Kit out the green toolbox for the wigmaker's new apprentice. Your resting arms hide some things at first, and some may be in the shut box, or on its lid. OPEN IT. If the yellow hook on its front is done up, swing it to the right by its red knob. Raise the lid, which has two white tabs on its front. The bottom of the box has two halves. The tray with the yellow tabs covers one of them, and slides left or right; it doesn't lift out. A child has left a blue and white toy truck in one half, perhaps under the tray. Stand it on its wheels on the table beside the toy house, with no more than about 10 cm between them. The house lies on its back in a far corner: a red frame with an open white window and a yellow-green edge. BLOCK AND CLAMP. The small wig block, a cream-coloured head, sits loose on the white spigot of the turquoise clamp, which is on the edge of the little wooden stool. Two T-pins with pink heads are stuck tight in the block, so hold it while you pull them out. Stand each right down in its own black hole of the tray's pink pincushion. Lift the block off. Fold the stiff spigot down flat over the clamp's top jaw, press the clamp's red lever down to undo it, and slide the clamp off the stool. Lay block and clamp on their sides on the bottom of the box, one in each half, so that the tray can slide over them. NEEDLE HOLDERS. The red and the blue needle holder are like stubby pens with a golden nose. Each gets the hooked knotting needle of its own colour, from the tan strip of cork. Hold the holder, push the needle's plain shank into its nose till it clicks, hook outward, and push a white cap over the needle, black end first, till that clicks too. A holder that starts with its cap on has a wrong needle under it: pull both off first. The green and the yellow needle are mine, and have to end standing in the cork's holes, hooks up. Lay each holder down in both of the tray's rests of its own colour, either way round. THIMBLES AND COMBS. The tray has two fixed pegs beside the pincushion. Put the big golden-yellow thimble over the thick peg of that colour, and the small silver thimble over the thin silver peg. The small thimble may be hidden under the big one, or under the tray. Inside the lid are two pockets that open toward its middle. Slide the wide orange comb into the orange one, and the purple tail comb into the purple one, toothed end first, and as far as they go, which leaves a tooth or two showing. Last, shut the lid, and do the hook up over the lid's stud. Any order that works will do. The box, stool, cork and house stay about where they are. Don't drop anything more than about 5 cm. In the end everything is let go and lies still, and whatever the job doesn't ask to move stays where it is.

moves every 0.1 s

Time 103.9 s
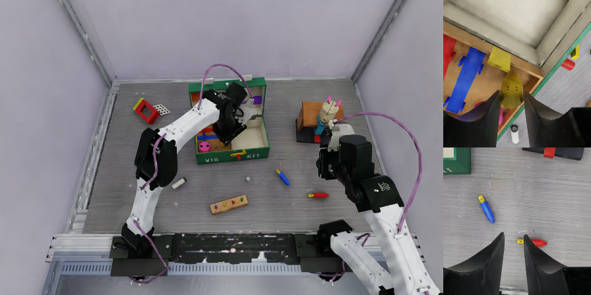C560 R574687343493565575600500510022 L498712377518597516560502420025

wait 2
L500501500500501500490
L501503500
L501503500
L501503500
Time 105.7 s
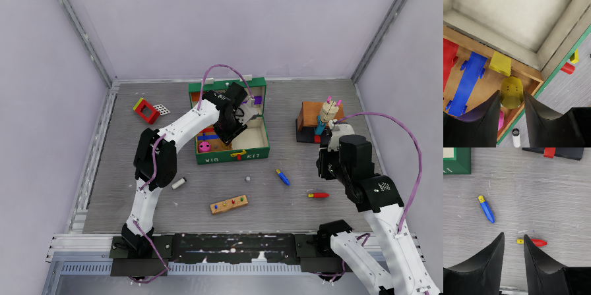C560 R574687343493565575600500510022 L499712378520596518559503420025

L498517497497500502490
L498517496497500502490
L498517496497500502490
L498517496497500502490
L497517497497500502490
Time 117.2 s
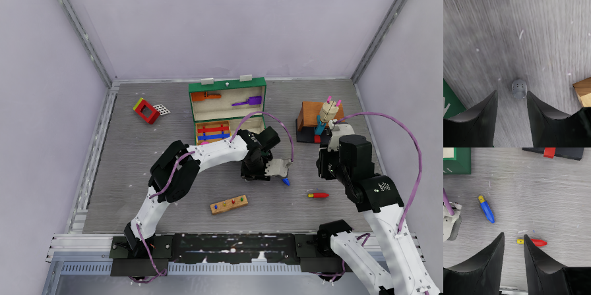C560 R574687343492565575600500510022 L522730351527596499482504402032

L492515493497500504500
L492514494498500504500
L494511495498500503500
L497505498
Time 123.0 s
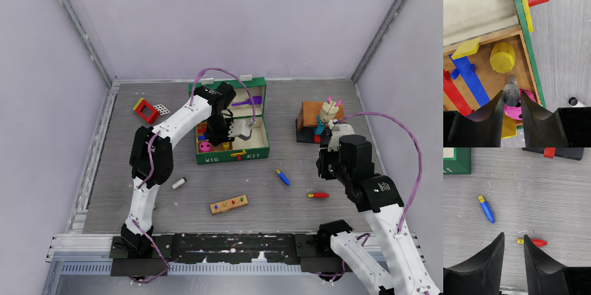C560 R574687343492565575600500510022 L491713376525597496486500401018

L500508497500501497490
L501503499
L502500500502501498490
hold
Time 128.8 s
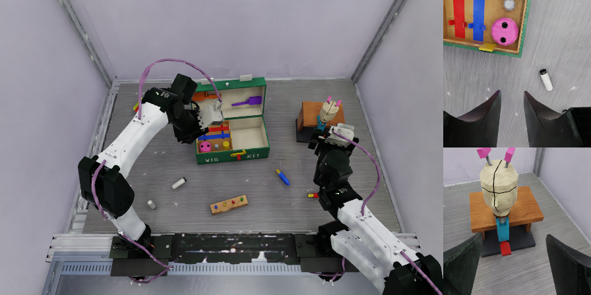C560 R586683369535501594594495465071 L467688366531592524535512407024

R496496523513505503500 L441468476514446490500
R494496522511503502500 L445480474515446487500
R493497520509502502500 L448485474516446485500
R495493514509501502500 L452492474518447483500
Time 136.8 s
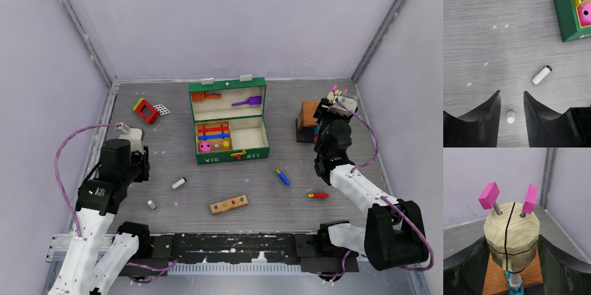C560 R589670390535489593594500465051 L436686340504565576600499496024

hold
hold
hold
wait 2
R485503502498495497490
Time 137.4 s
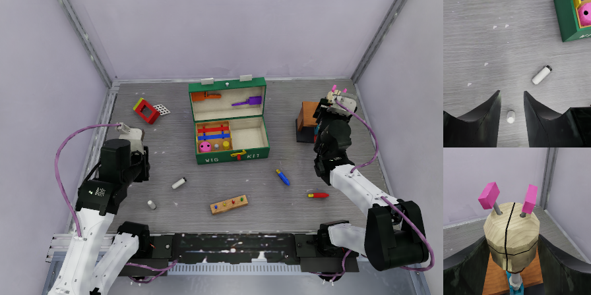C560 R588670390534488593594500465051 L436686340504565576600499496024

R470505503495490495490
R453509503493485491490
R443512503491481489490
R434519499490478486490
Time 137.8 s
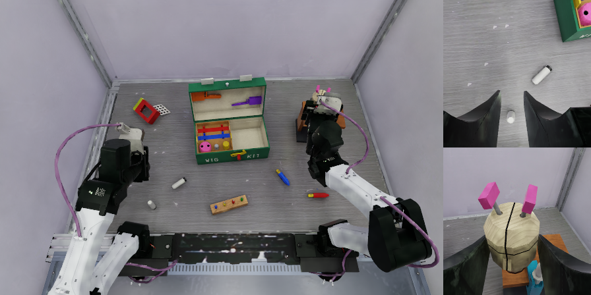C560 R575670390520490598598492479051 L436686340504565576600499496024

R427524497489475484490
R422531491488473481490
R421534487489472480490
R423536481491472480490 L515482504494498492500
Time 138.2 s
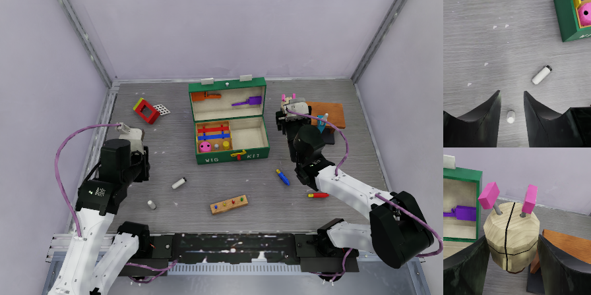C560 R550676387491498600597476508051 L436686340504566575600499496024

R425536477492472480490 L529464509489495485500
R429539472493473480490 L550457513482489476500
R431543467494473480490 L562461513478482470500
R435546462496473480490 L569477504472476470500
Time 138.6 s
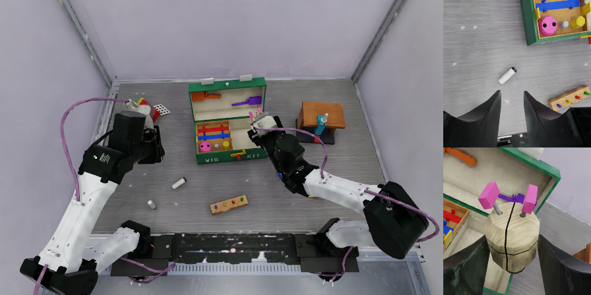C560 R527684379463506593585461536051 L452675347514576564598481501024

R438549459497473480490 L569485497469472472500
R448549458498475482490 L569489499469469477500
R456544460499477485490 L569490502471468481500
R471533471500484489490 L566498510475470486500
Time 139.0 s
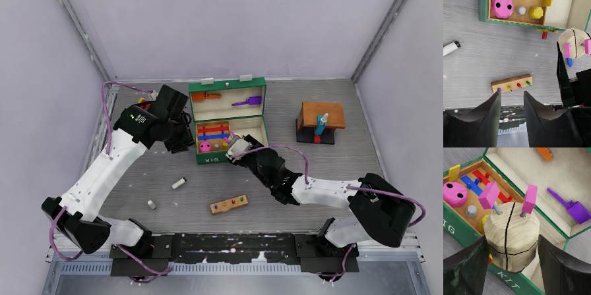C560 R509696367442517580564449557051 L477672350520588543590466529024

R481522480501489493490 L563506517479473490500
R492514490501494496490 L548512520485479494500
R498511495500497498490 L537511521491485496500
R502510497 L521506516495489497500
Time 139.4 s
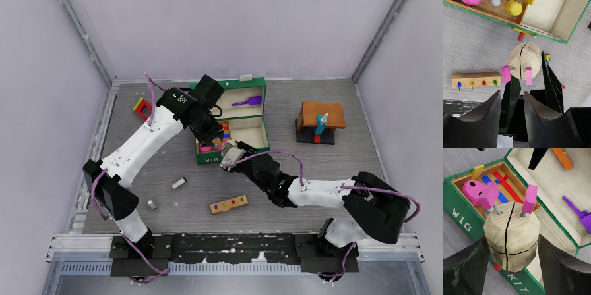C560 R505698364438518576559446561051 L494678358517594531582469549024

R502511497 L512499510498493497500
R503511497 L505493505500495497500
R503511498 L502491502501496497500
R502510498 L501491501501497497500
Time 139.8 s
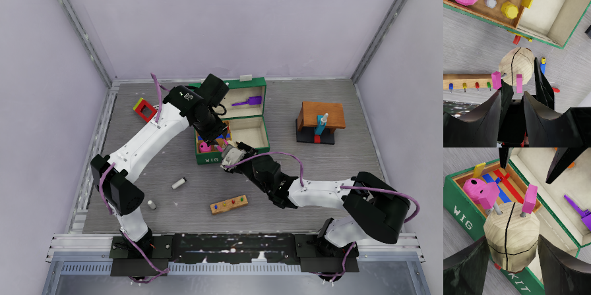C560 R505699363437519576558446561051 L496679359516594530580469552024

R501507499 L501491501501498498500
R501503500 L501491501501498498500
L501491501501498498500
L500493500
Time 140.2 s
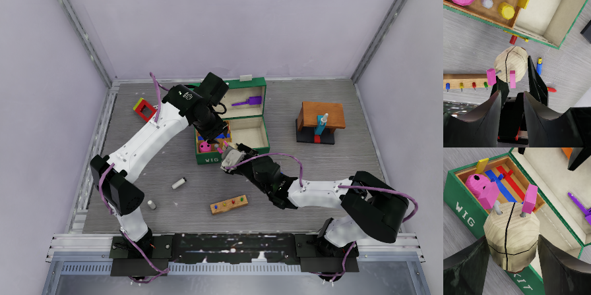C560 R505700363437520575557446562051 L496678360518593532579467552024

L499496499
L499499498
L499499498
L499500498
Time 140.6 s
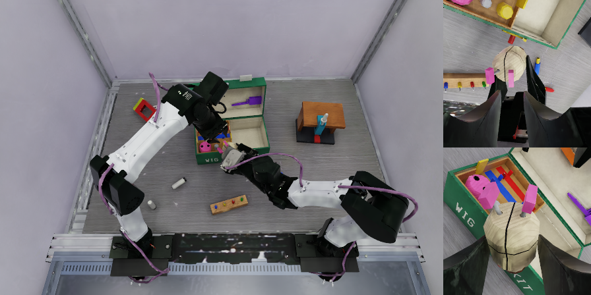C560 R505700363437520575557446562051 L496677360518593532578467553024

L499500498
hold
hold
L503508501499501500500
L507516502498502499500
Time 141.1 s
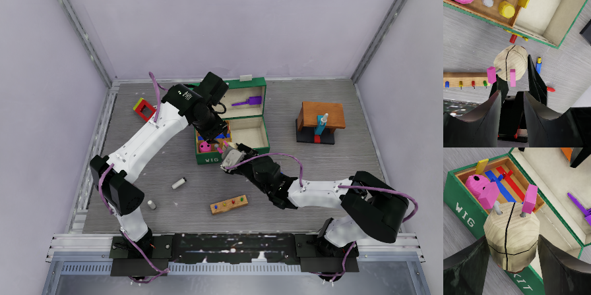C560 R505700363437520575557446562051 L496677359518593531578468553024

L509520502
L509525503
L508525502
L507522503
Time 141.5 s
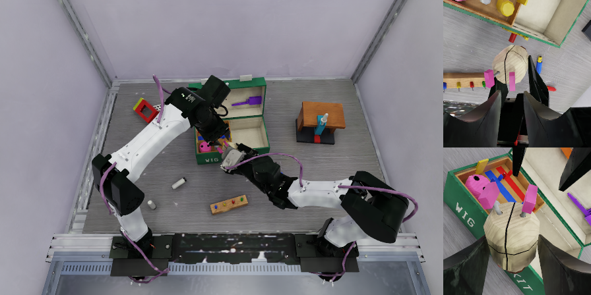C560 R505700363437520575557446562051 L498681359519594530578467553024

L506518503
L505517503
L503516503
L502515502
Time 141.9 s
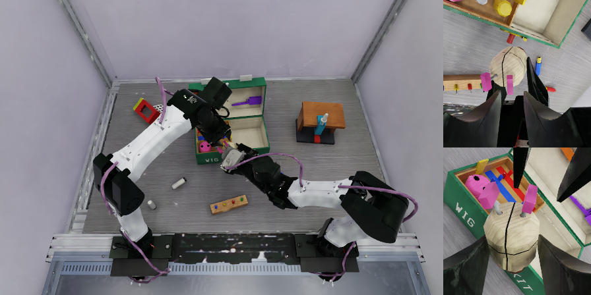C560 R505700363437520575557446562051 L499682360520593530578467552024

L502514502
L501514501
L501514501
L501512501
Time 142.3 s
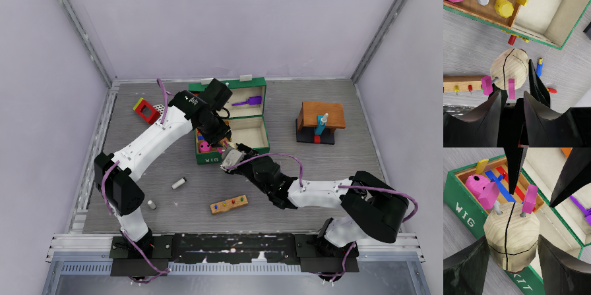C560 R505700363437520575557446562051 L499684360519594529579468553024

L501507501
L501502501
hold
hold
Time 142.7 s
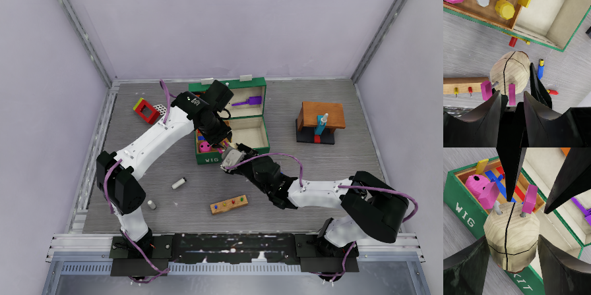C560 R505700363437520575557446562051 L499686360519594529579468553024

hold
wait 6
L499499500500499500476
L499499499500500500476
L499499500500500500486
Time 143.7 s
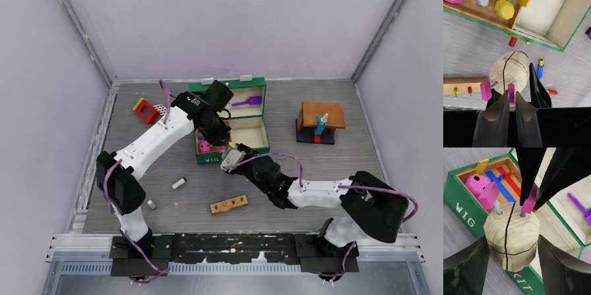C560 R505700363437520575557446562051 L499686360519594529579468553006

L499499499500500501495
L499499499500500501495
L499499499500500501495
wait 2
L497493499
L495487499
L490477500
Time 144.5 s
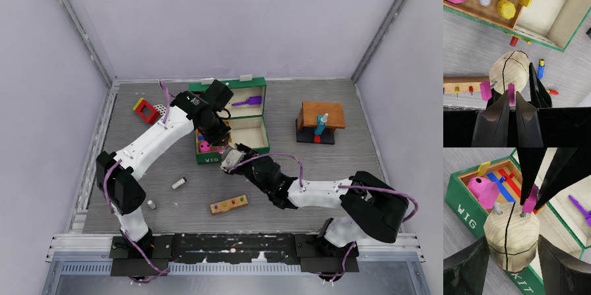C560 R504700363436519574557447563051 L499684360518594529579469553006

R502501501 L487469500
R502504500 L488475501500501501495
R502505500 L490485503
R501502500 L492498505499502503495
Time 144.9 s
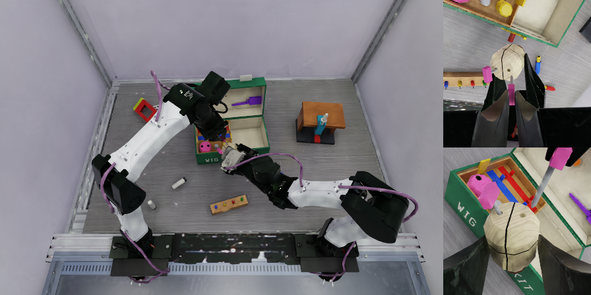C560 R505701363437521575556446563051 L497677359517594530579468553006

L492505508499502504495
R500497501 L493505511500503505495
R499497501 L493506514501503505495
R499497501 L492506516502502506495
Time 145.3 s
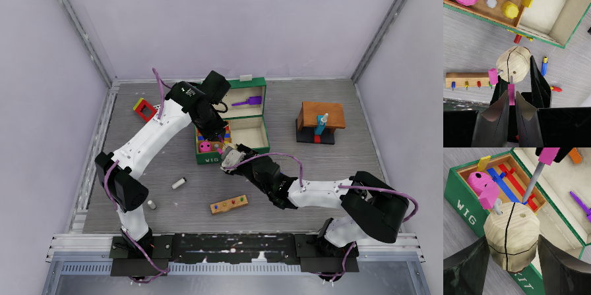C560 R505701363437521575556446563051 L496679360514595528581472551006

R499497501 L491506517502502506495
R499497501 L489507517502502507495
R499497500 L489508518502502507495
R499497500 L487511519503503508495
